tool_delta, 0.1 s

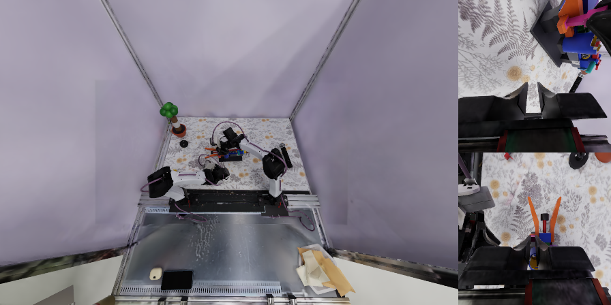R -74 843 478, -76 65 -4, -7 -1 100, 12. L -36 915 367, 13 72 68, 56 -62 55, 22. Camera 972, 0 87 50, 100 0 0

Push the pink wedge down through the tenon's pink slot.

R491497504501498502488 L500500500500500500499
